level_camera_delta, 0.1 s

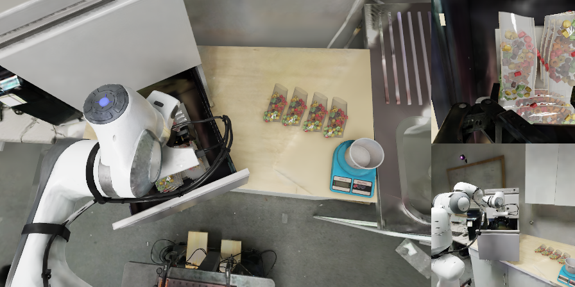R -193 640 155, 0 100 4, -95 2 -33, 82. Camera 952, -11 96 25, 99 11 0

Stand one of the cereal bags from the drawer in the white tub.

R499515510503497503499
